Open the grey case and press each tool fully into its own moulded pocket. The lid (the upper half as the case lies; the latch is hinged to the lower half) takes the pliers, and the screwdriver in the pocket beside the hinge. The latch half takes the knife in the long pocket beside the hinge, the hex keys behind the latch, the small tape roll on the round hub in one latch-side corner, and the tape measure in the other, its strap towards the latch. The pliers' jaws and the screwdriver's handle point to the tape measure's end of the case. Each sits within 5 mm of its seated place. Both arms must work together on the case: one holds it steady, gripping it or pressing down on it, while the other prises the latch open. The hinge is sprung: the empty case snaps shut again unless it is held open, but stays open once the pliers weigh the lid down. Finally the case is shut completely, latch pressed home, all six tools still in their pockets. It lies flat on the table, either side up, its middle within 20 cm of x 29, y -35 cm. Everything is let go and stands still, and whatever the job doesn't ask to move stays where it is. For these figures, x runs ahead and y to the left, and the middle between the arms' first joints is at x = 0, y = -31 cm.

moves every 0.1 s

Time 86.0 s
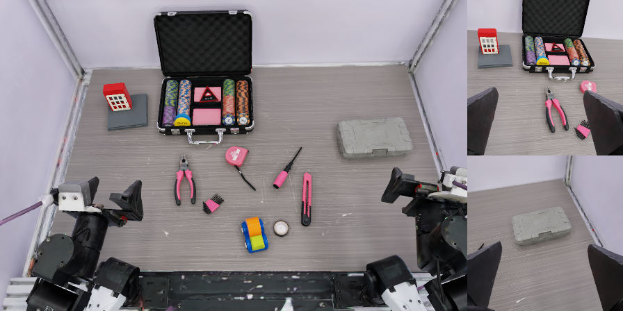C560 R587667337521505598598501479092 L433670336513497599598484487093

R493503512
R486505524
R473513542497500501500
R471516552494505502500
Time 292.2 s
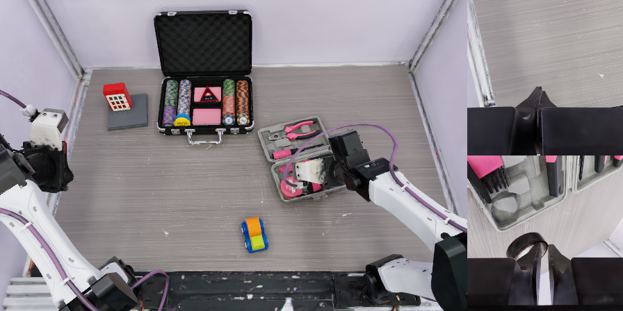C560 R562720369491584553487446583007 L405677343512575565599499483000

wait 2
R500504502
R500508504
R499515507
R497520511
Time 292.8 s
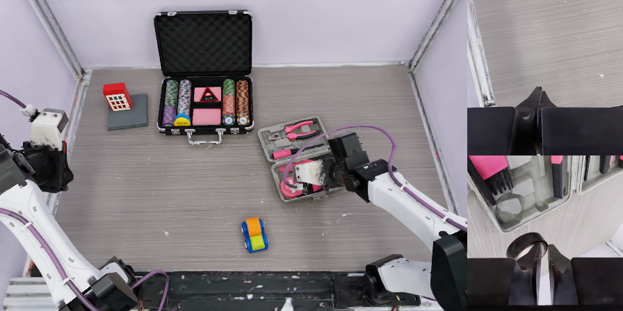C560 R562723369492585552486447584007 L405677343512575565599499483000

R496523513
R496523513
R496520513504499501500
R496518512504499502500
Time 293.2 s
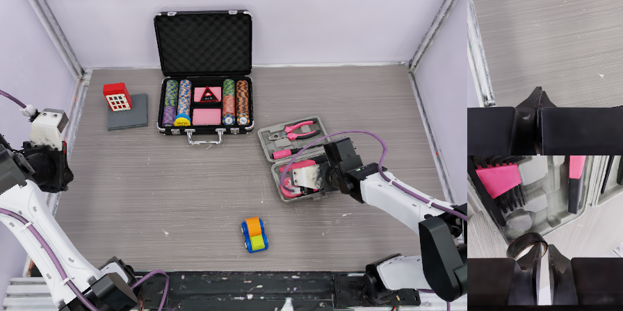C560 R562731370492586550486449585007 L405677343512575565599499483000

R497511511504499502500
R497504510504499501500
R497501510504499501500
R498504508503499501500
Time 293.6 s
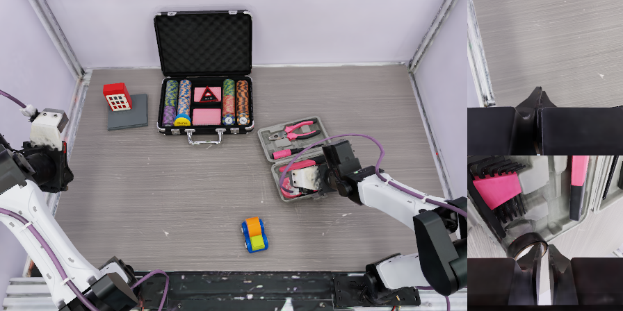C560 R562733371491585552487447584007 L405677343512575565599499483000

R499508506
R499511505
R499510505
R498509506
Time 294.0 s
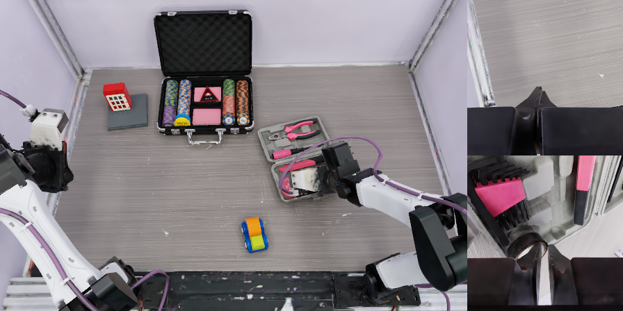C560 R562736371491584553487446583007 L405677343512575565599499483000

R499508505
R499507504
R499505503
R499503503
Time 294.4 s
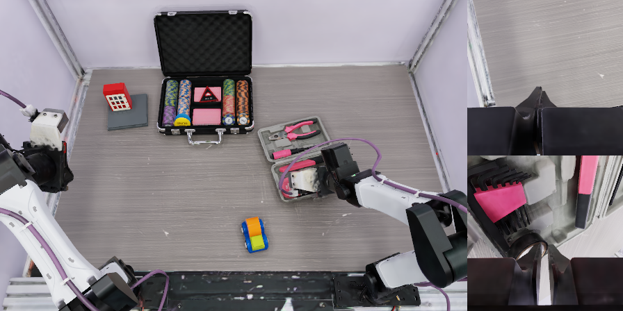C560 R562737372491584553487446583007 L405677343512575565599499483000

R499503503
R499502503
R499502503500499500507
R500501503501499500507
